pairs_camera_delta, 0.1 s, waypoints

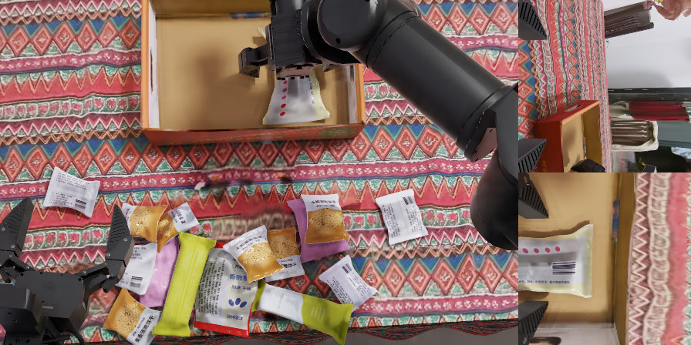R 47 -161 1081, -2 5 100, 100 -9 2, 97. L -237 28 921, 7 -86 50, 100 9 0, 108. Camera 1016, 0 -26 -97

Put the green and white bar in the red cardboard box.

R: position x=+0 y=-7 z=-34 rotation rx=-0.1 ry=-0.1 rz=+0.0 grip=+1
